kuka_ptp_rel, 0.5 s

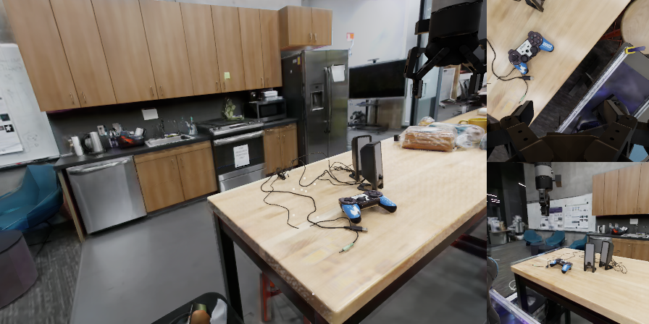R joints -203 -115 99 -73 -91 18, 324 5 331, -2 0 -100, -66 -75 1, 85. Camera -13 577 383, 91 -30 -30, -35 -93 -10

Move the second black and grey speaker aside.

PTP_REL {A1 0.53, A2 16.19, A3 -10.04, A4 -6.43, A5 0.25, A6 -8.00}
